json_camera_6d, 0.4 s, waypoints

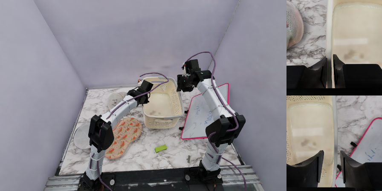R 253 -38 785, -6 5 100, 100 0 6, 38. L -3 35 851, 2 -7 100, 100 -8 -3, 12. Camera 822, -3 -65 -76
{"right": {"position": [0.253, -0.038, 0.785], "rotation": [0.000, -0.999, 0.055, 0.998, 0.004, 0.064], "gripper": 0.038}, "left": {"position": [-0.003, 0.035, 0.851], "rotation": [-0.082, -0.994, -0.071, 0.996, -0.080, -0.027], "gripper": 0.012}}

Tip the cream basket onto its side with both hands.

{"right": {"position": [0.253, -0.023, 0.808], "rotation": [-0.026, -0.985, 0.172, 0.999, -0.020, 0.038], "gripper": 0.054}, "left": {"position": [0.005, 0.039, 0.864], "rotation": [-0.098, -0.992, -0.075, 0.995, -0.094, -0.045], "gripper": 0.046}}
